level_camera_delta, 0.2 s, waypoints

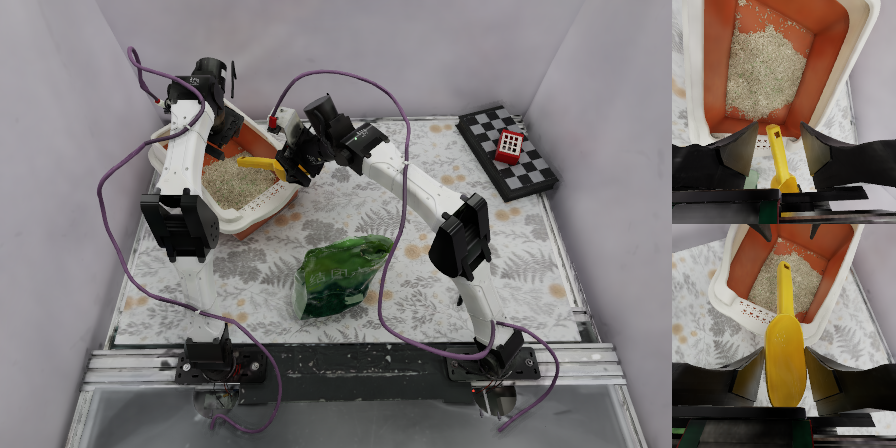R -107 725 582, -73 60 33, 35 -8 93, 58. L -276 724 654, -28 88 39, 44 -24 87, 63. Camera 940, -1 86 51, 100 1 0

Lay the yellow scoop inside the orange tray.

R463511524508510509459 L500500500500500500499
